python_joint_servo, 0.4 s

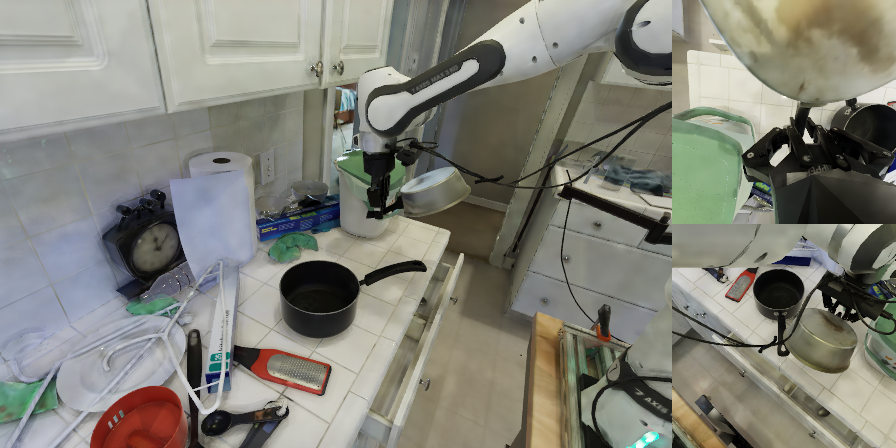R joints -35 23 20 -102 -11 114 -15, 570 -184 180, -18 0 -98, -13 99 2, 22. Camera 315 551 585, 40 -76 -51, -86 -50 7
arm.servo_j([-0.608, 0.395, 0.355, -1.785, -0.197, 1.992, -0.254])
arm.gripper.move(0.022)

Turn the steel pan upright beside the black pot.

arm.servo_j([-0.593, 0.464, 0.370, -1.879, -0.363, 2.133, -0.424])
arm.gripper.move(0.000)
